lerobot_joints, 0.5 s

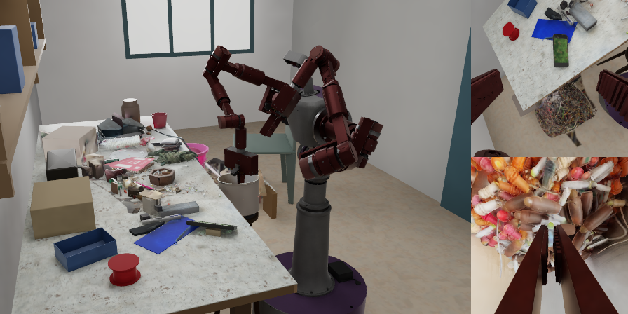R joints 33 95 -22 -94 112 67 65, 313 -38 -12, 0 0 -100, 42 -91 0, 4. L joints -33 51 -46 -115 -98 127 -37, 380 376 359, 56 -2 -83, -52 -78 -34, 92. Camera 962 1676 790, -32 -88 -34, -94 34 0
{"right_j1.pos": 32.9, "right_j2.pos": 94.9, "right_j3.pos": -22.0, "right_j4.pos": -93.6, "right_j5.pos": 112.0, "right_j6.pos": 66.5, "right_j7.pos": 64.5, "right_grip.pos": 4, "left_j1.pos": -33.2, "left_j2.pos": 50.7, "left_j3.pos": -46.0, "left_j4.pos": -115.4, "left_j5.pos": -98.3, "left_j6.pos": 127.1, "left_j7.pos": -36.8, "left_grip.pos": 100}

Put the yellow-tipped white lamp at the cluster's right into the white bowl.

{"right_j1.pos": 33.1, "right_j2.pos": 94.9, "right_j3.pos": -22.1, "right_j4.pos": -93.6, "right_j5.pos": 111.7, "right_j6.pos": 66.4, "right_j7.pos": 64.9, "right_grip.pos": 30, "left_j1.pos": -33.1, "left_j2.pos": 50.5, "left_j3.pos": -46.0, "left_j4.pos": -115.2, "left_j5.pos": -98.2, "left_j6.pos": 127.1, "left_j7.pos": -36.3, "left_grip.pos": 100}
